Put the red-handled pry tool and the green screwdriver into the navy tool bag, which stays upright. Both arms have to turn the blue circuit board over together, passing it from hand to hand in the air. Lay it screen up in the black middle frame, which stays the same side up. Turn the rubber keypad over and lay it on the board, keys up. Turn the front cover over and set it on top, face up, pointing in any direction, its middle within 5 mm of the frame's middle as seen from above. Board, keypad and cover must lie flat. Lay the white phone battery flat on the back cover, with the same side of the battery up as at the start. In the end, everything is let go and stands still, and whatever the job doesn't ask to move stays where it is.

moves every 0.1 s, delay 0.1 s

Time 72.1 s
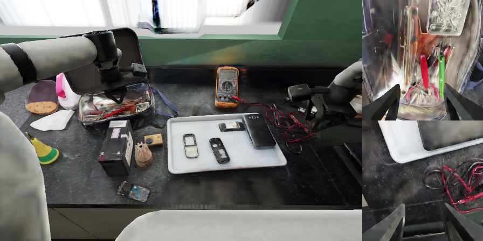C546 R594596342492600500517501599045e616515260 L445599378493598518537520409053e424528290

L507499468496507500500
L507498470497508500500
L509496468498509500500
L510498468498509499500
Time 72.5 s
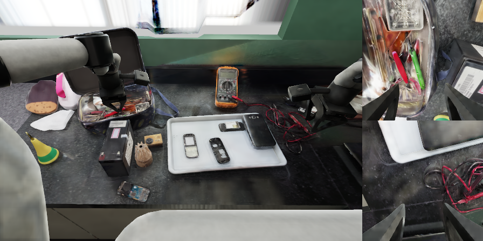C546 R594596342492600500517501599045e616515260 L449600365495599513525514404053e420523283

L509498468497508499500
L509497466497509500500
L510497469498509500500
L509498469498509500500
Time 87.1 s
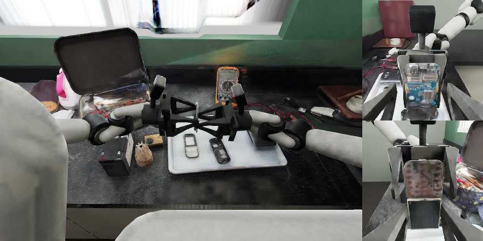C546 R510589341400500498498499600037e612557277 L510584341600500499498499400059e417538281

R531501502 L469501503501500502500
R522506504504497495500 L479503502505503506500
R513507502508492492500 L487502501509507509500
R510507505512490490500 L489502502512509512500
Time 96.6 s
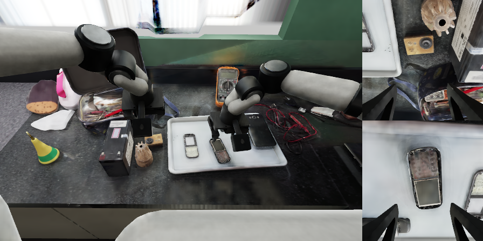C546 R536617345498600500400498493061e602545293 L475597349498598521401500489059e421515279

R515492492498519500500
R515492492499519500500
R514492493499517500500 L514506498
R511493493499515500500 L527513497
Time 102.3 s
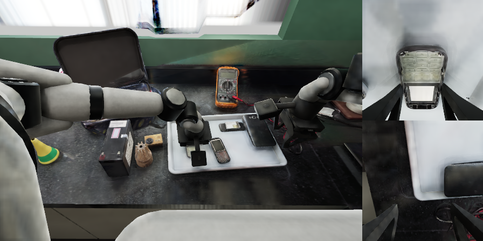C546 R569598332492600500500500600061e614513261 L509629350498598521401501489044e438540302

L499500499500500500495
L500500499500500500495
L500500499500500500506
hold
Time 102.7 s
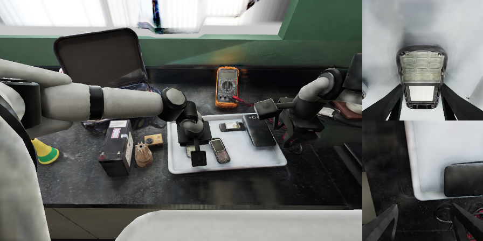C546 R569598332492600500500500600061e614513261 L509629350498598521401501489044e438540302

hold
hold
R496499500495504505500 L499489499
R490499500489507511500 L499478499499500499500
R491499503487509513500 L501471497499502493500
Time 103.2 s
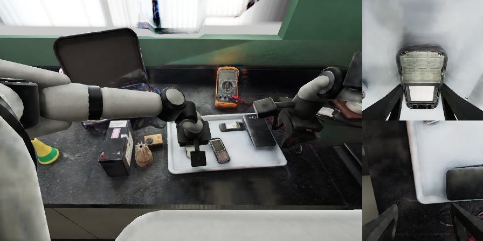C546 R566597332484599495505506600061e614514263 L509628348499598520401501489044e436539300

R490502501486508513500 L503468497500504488500
R487501500486507514500 L503470495499505484500
R487500501487508514500 L503471494498506483500
R487500501487508514500 L503472493498505482500
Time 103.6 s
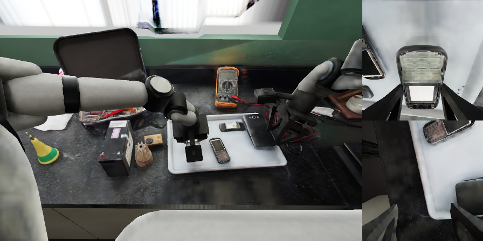C546 R562597332464591480514526596061e614517268 L510617346519597517402520496044e430534295

R488500501487508513500 L504472492499505482500
R488500502486508513500 L504475492499506482500
R488500502486508514500 L504477492498506482500
R488501502487508514500 L503481491498505482500
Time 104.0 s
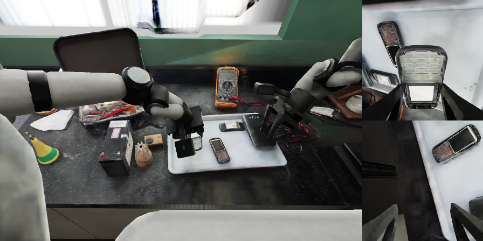C546 R557597333445578470518546587061e613522272 L511608342544589512410544502044e424531290

R488500501487508514500 L504482490498505482500
R488499501486508514500 L504482490498506482500
R489499502486508513500 L504483491498506482500
R489500502486508513500 L503483492499506482500
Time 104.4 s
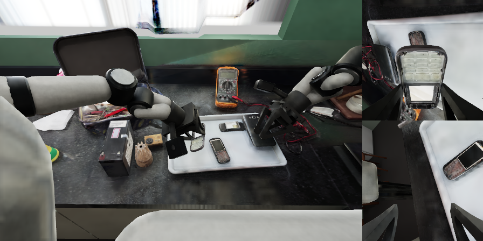C546 R552597333428560465517564575061e613527276 L513602338566575505425566507044e420532286

R488500502487509514500 L502484491499506482500
R488500502487509514500 L502484492498505482500
R489500501486508513500 L501484492498505483500
R489499502486508514500 L501484492498505483500
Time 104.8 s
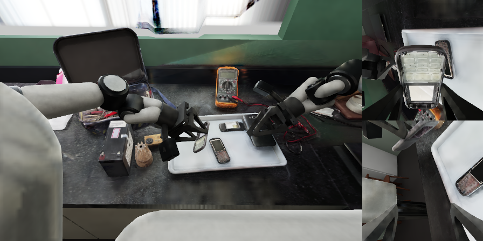C546 R547596334414539465512579560061e613533279 L515596333583555497445583510044e418537284

R489498503487509514500 L502484492498506482500
R490500502486509514500 L502484492498506482500e496525497
R490500502487508514500 L502484492498505482500e496530496
R489499503487508514500 L503491492498503489500
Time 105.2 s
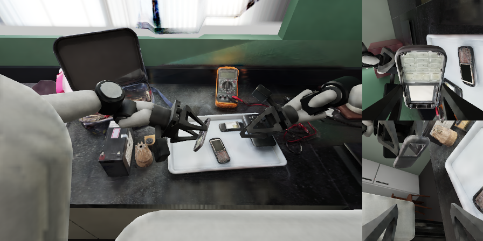C546 R542596335405515471501590543061e612539280 L514589332594533491468594512044e417543283

R489499503487509514500 L502498493498502496500
R489499504487509513500 L501496499
R490501503486509513500 L501495500e498513497
R490502503486509513500 L501495500e498516495
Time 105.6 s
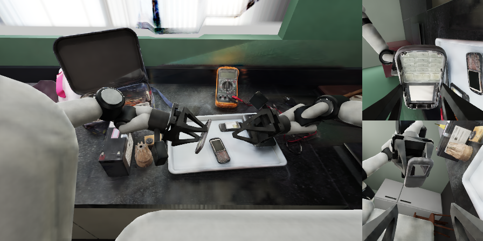C546 R537594336402491483487596526061e612545281 L515589330595530489471595511044e417547282

R490503503487509513500 L501499498
R488502502488507511500 L500500497
R487501501490506509500 L499496502
R491500501494504505500e500512497 L499496502e499514496
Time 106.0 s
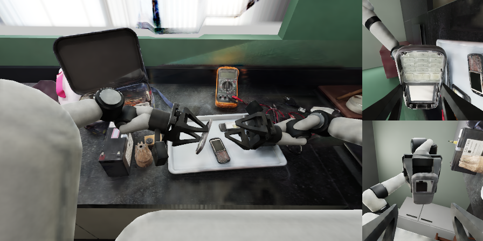C546 R532593337404473496473596513061e611551280 L515590329595529488472595510044e416551281

R492501500498501502500e500508498 L500497502e499517495
R492498500 L501502497
R492497500 L501502497
R491496500 L500498501
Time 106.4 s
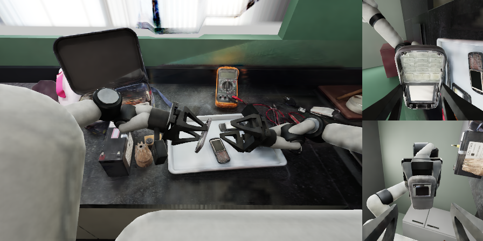C546 R530594337404472498472595510061e611553280 L515590329595529488472596509044e416554280

R491496500 L500497501
R491497500 L500498501e500513496
R492497501 Le500514496
R494498501
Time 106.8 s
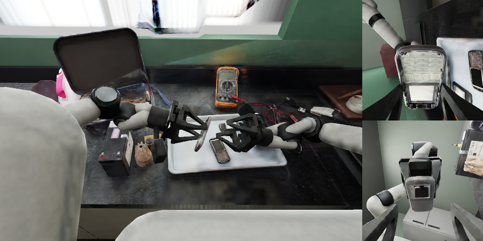C546 R527593336404472498472595510061e611554280 L514589330595530489471595511044e416555279

R497498501
R499498501 L499498502
L499498501
hold
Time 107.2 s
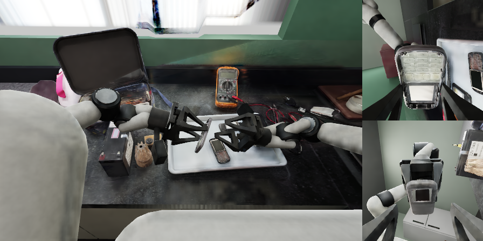C546 R526593336404472498472595510061e610554281 L515589330595529488472595510044e416557279

hold
hold
hold
hold
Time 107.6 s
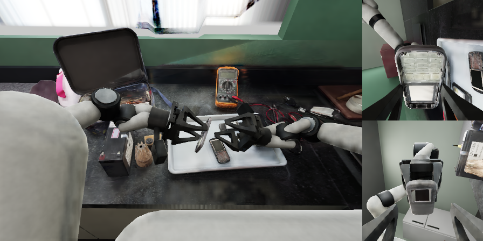C546 R526593337404472498472595510061e610554281 L515589330595529488472595510044e416557279

R492496499500501500500
R486494499
R486494499
R490496501
R491496500
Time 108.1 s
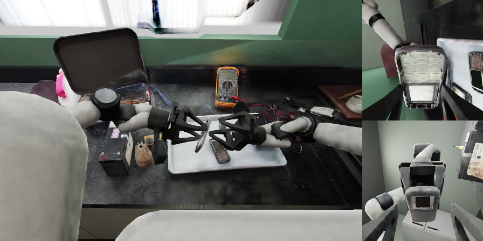C546 R521591336404472499472595511061e610554281 L515589330595529488472595510044e416557279

R492496499
R493497500
R494497500
R494497500
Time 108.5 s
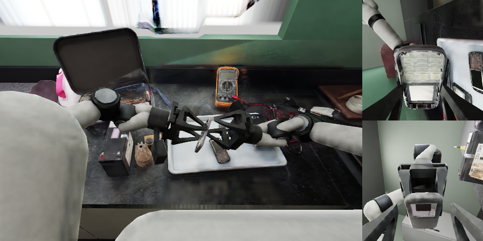C546 R518590336404472498472595511061e610554282 L515589330595529488472595510044e416557279

R494498500
R495499500
R498499500
hold
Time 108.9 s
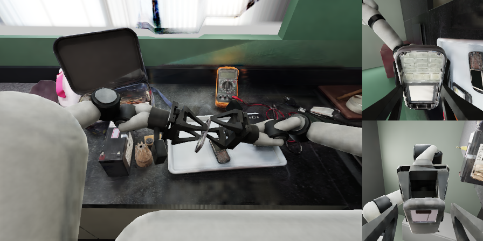C546 R516589336404472498472595511061e609554282 L515589330595529488472595510044e416557279

R500500500499500500495
R500500500499500500495
R500500500500500500492
R501500500500500500492
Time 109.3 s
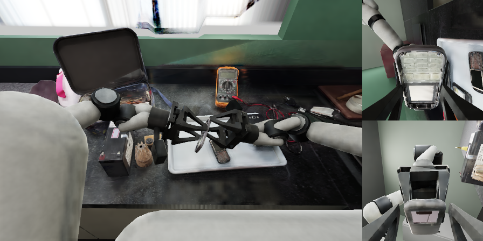C546 R516589336404471499471595510055e609554282 L515589330595529488472595510044e416557279

R501500500500500500492
R500500500500500500492
R501500500500500500492
R501500500500500500492
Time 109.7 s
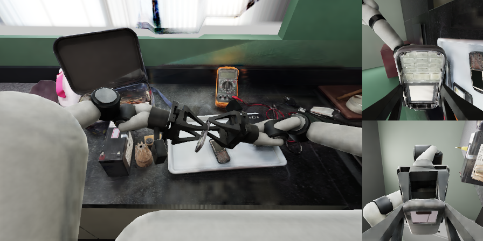C546 R516589336404471499471595510044e609554282 L515589330595529488472595510044e416557279

R500500500500500500492
R500500500500500500495
R500499500500500500506
hold
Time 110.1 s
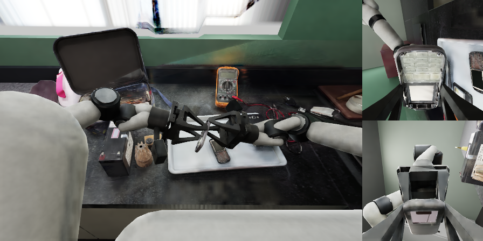C546 R516589336404471499471595510044e609554282 L515589330595529488472595510044e416557279

hold
hold
hold
L500500501500500500518
L500500500500500500518
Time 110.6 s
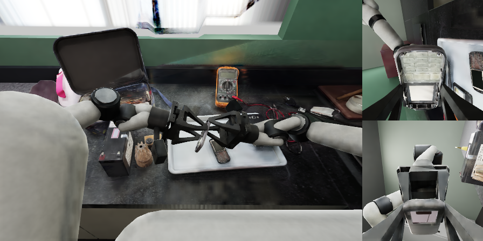C546 R516589336404471499471595510044e609554282 L515589330595529488472595510049e416557279

L501499500500500500512
hold
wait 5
L486495502
L471491504
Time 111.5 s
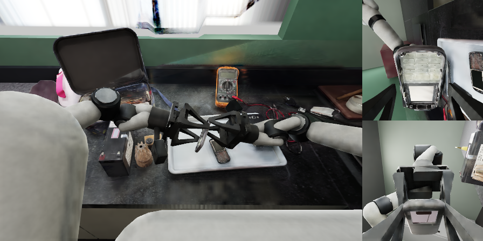C546 R516589336404471499471595511044e609554282 L514589329595529488472595511061e415556278

L469490504
R506501503507502497500 L474495504497496504495
R511502505515503494500 L476497504494492507495e489481487
R515501505518504494500 L478499506493488510492e489475485
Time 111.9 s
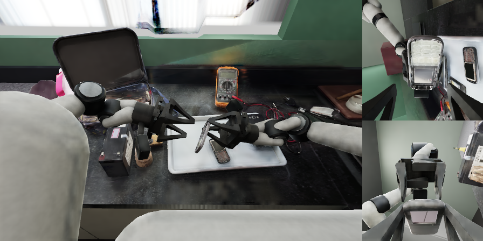C546 R517590337403476498476595520044e610553281 L503586332594533492467594505056e412549275

R515500506518504494500 L484503504492487511500
R513502504518504494500 L487505501491487511500
R512502504519504494500 L486501506492486512500
R511501503519503495500 L485501506492486512500
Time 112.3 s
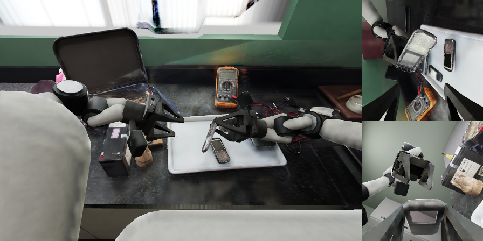C546 R522591340401485498486588546044e613550278 L498588334588547504454588487052e409539270

R510503502518503495500 L486502504492486512500
R507504501518504495500 L486502504492486511500
R506505501518504494500 L486502504491486511500
R504507501518504494500 L485502505491486512500
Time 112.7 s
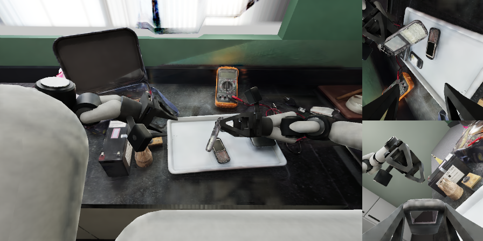C546 R525592340400492500494574567044e614548275 L492589335578561514446577466052e409529265

R504507502518504494500 L486501504492486512500
R501508501518504495500 L487501504492486511500
R499508501518504495500 L487502504491486511500
R497509500518504495500 L486502504491486511500
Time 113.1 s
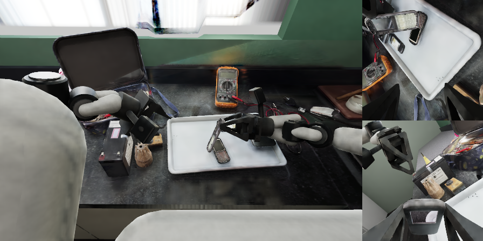C546 R526596342400499505503553585044e615549273 L487591337563575519443562446052e409522262

R496510499518503496500 L487501503492486511500
R494511499518503496500e500515495 L487501503492486511500
R493513499518504496500 L488501503491487511500
R490511499518504497500 L487501503491486511500
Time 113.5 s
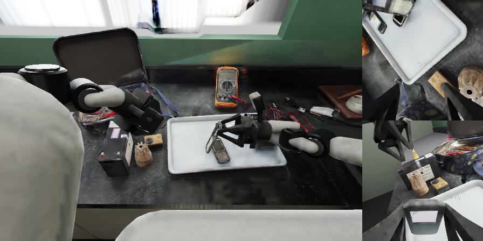C546 R525600342401505510511528595044e615553272 L481592339546587520447545428052e410519260

R488512498518503497500 L489501503492486511500e506493504
R488512499516503496500 L491501502492487510500e507494507
R488512500514503495500 L489496508493488511500
R489509502509502490500 L487495511494486511500
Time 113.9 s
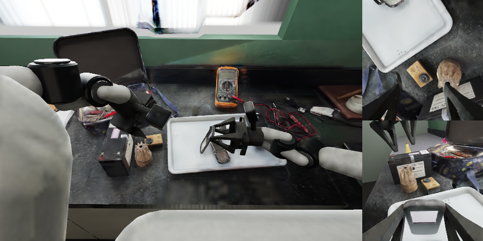C546 R520605341401508515516504599044e614557272 L476594339528595516456527414052e412518263

R487505502504501486500 L489501505492486511500
R485499502500500484500 L490501504492487511500
R486493504499499484500 L490501505492487511500e509499519
R489496504499499485500 L488502505492487511500e511498520
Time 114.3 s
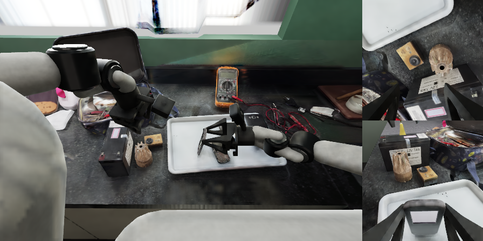C546 R515608342405528516517501599044e614555274 L471595340510599506471509405052e413519269

R491497502499500488500 L490498506494488510500
R493497501500500493500 L495496507497492506500
R492497500500499493500 L497499503499497503500
R492500501499500491500 L498501500
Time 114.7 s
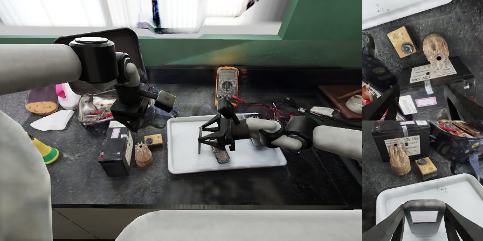C546 R514608343411542516517500599044e613551277 L469595342501600501482501402052e416519274

R491496501500500493500 L498499501
R491496501500499494500 L499499501
R492499501499499492500
R492498500499499493500 Le503493500
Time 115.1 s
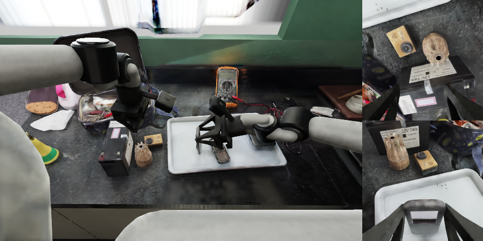C546 R511609343416552514517501598044e612549279 L469595342500600501482501402052e416519274

R493495500501499497500 Le503493500
R496497500 L500497502
L501498502
hold
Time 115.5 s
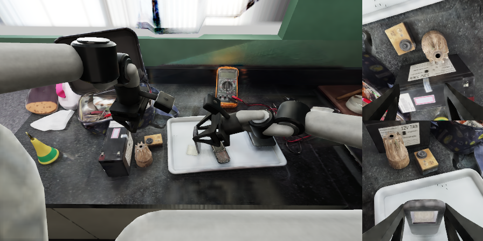C546 R510608344417554514517500599044e611549281 L468595342499600501483500402052e417518274

hold
hold
hold
hold
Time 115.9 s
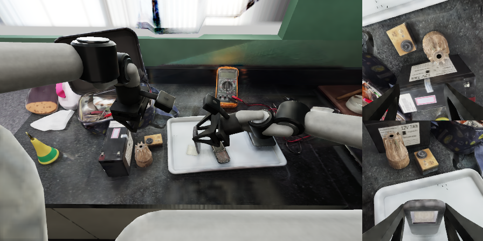C546 R510608344417554514517499599044e611548281 L468595342499600501482501402052e417518274

hold
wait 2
R504495499499500493500
R508491498498500485500
R517486499502495486500
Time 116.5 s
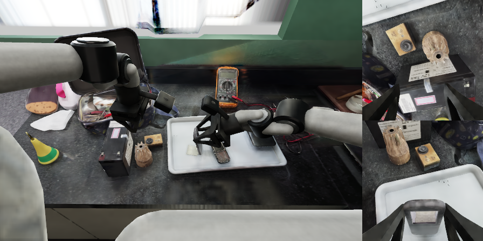C546 R511607342424563513516500599044e611545281 L468595342499600501482501402052e417518274

R525488499505491489500
R537497496507488490500
R540499495508486492500
R539499495507487492500 L515504501
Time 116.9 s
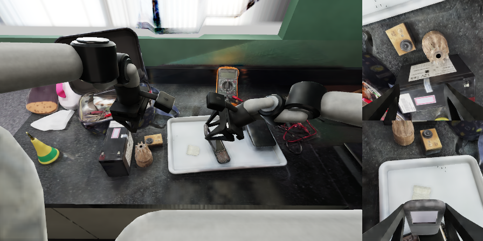C546 R522604341431572508499488599044e613536278 L468595342499600501482501402052e417519276

R536498497506489493500 L529508502
R528499498505491495500 L530509502
R530500499505492494500 L529509503
R534499499506490493500 L530511503e516510525
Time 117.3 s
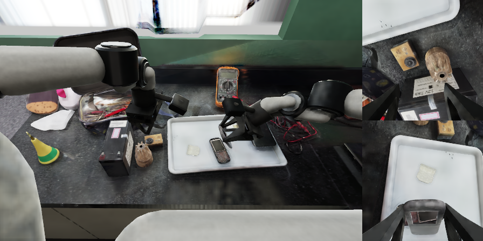C546 R532604339436576503482481597044e615530272 L478598343500600501482501402052e421522283

R531498500505492494500 L529510502e515508522
R532499501505492494500 L530509502
R533499498506489493500 L531510505
R530499500505492494500 L528509503
